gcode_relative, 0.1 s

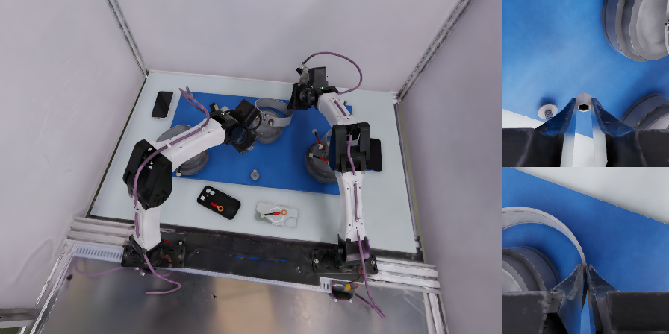R 601 -153 60, 57 44 -69, 29 -90 -34, 5. L 373 8 112, 46 -9 -88, 59 -71 38, 15. Camera -149 -25 937, 47 3 -88, 3 -100 -1

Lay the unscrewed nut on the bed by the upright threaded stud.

T1 G91 G1 X0.0 Y0.0 Z0.0 A0.0 B0.0 C0.0 S0.0
T2 G91 G1 X-6.2 Y3.0 Z-4.4 A1.1 B2.7 C-2.9 S0.0
